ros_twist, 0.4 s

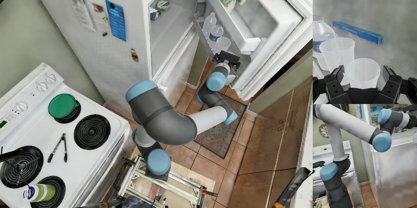R 599 -263 383, 90 -30 -31, -32 -95 0, 72. Camera -115 -13 1074, 44 10 -89, 22 -98 0

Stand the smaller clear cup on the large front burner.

twist: {linear: {x: 0.008, y: -0.003, z: -0.002}, angular: {x: 0.00, y: 0.00, z: 0.00}}
gripper: {position: 0.072}
